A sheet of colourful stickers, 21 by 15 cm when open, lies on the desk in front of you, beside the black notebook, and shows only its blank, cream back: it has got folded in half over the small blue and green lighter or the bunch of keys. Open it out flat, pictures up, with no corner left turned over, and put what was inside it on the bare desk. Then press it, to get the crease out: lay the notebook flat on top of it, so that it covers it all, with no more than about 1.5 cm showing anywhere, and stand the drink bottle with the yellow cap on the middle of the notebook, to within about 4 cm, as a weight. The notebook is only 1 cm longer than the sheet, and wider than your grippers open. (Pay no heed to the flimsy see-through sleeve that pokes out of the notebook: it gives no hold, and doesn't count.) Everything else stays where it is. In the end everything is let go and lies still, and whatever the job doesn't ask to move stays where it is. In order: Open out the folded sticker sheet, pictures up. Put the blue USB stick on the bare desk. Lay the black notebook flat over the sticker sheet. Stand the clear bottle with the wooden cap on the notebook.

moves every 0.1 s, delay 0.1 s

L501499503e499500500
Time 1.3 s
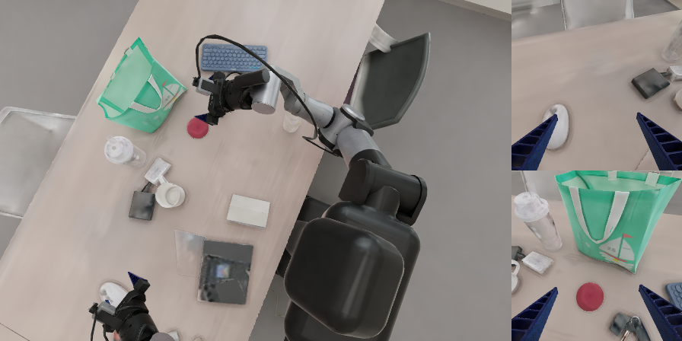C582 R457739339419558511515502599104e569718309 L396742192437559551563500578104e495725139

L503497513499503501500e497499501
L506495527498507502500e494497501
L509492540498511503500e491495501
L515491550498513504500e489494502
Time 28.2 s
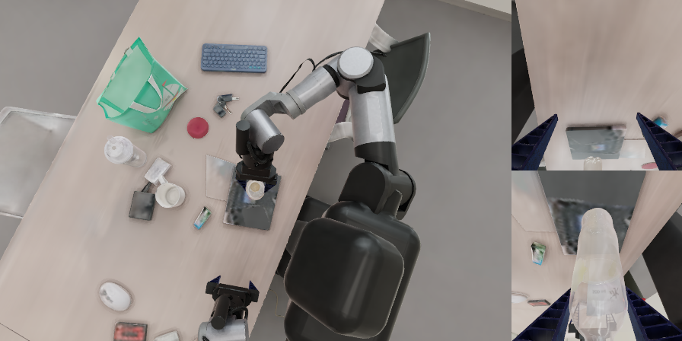C582 R502750262494590457599499485061e563674330 L486771189504598520402500518103e494697108

R495520493
R499517501
R499509500
R498502501500500501532
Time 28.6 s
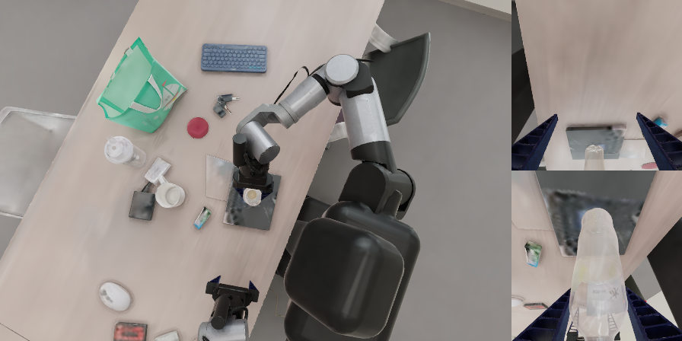C582 R501755260494590457599499485061e559679328 L486771189504598520402500518103e494697108

R499501502501500501532
R499501502501500500526
R500500502500500500507
hold
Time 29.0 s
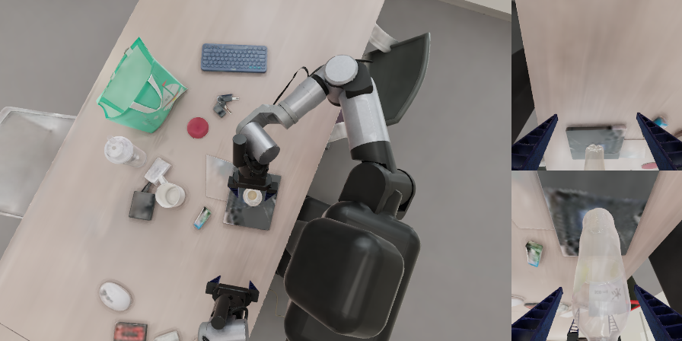C582 R501756259494590457599500486092e559679328 L486771189504598520402500518103e494697108

R500500502
hold
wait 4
R500490505500500500508
R501481509500500500508
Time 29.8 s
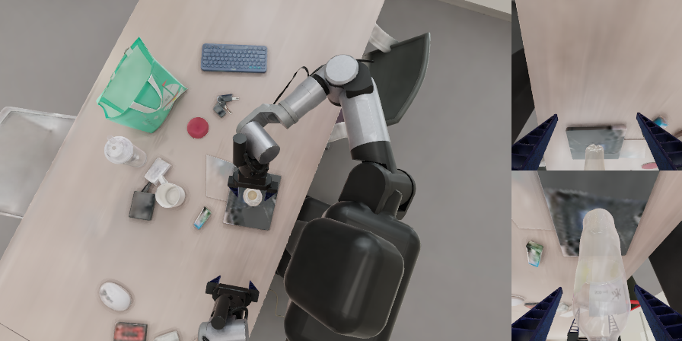C582 R501755260494590457599500485093e559678329 L486771189504598520402500518103e494697108

R500467516501500500508
R501456519501499500505
R499449523
R500448524
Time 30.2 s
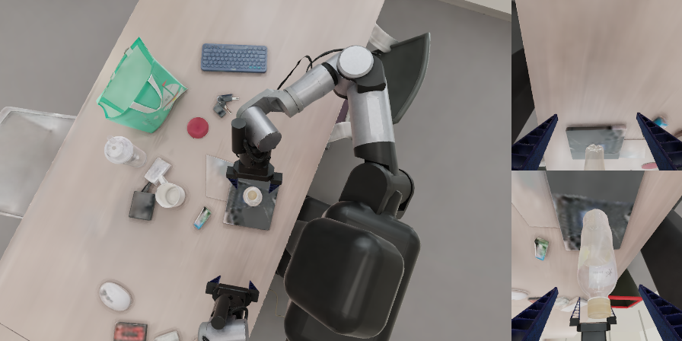C582 R503741267495590457599499486103e563670330 L486771189504598520402500518103e494697108

R498456522
R498465517
R499481509
R497493503
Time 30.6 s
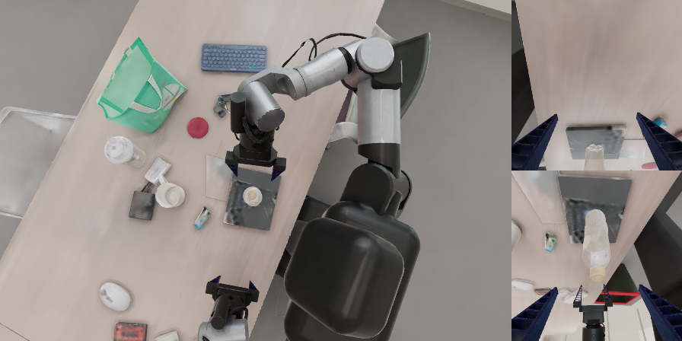C582 R503725274495590458599499486103e567661330 L486771189504598520402500518103e494697108

hold
hold
hold
hold
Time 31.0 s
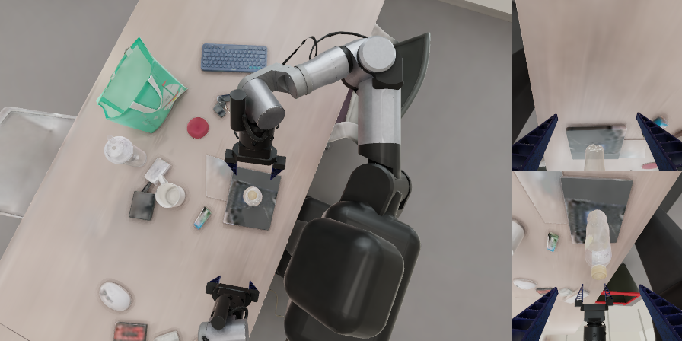C582 R503724275494591458599500486103e568661330 L486771189504598520402500518103e494697108

hold
hold
hold
hold
